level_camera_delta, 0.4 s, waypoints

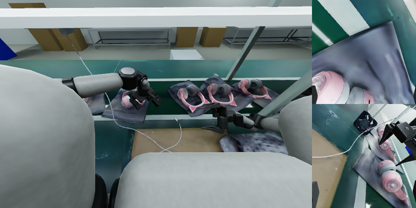R 219 378 269, -100 5 -5, -7 -69 72, 89. L -75 405 389, -11 99 7, -57 0 -82, 89. Base. Camera 552, 0 72 69, 100 0 0

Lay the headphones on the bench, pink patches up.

R500500501500499500500 L500500500500501498500 B520503500
